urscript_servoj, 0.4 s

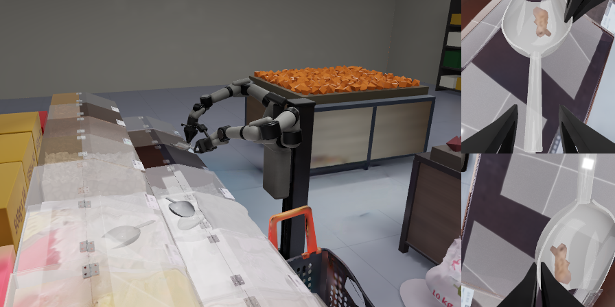R joints -107 74 -93 -106 13 -1 -61, 451 -242 76, 28 13 -95, 89 35 31, 4. L joints -86 41 -80 -121 84 21 10, 433 -115 64, 41 -72 -57, -89 -44 -8, 38. Torso joints 499. Base. Camera 967 1828 778, -32 -88 -34, -94 35 0
servoj([-1.8679, 1.2980, -1.6235, -1.8574, 0.2203, -0.0236, -1.0675]) # right
rq_move(245) # right
servoj([-1.5038, 0.7141, -1.3882, -2.1145, 1.4611, 0.3712, 0.1690]) # left
rq_move(147) # left
set_torso([0.499])
set_base([0.000, 0.000, 0.0000])

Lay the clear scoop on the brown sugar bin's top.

rq_move(255) # right
servoj([-1.5303, 0.6768, -1.4159, -2.0773, 1.4693, 0.3493, 0.1690]) # left
rq_move(146) # left
set_base([0.000, 0.000, -0.0001])
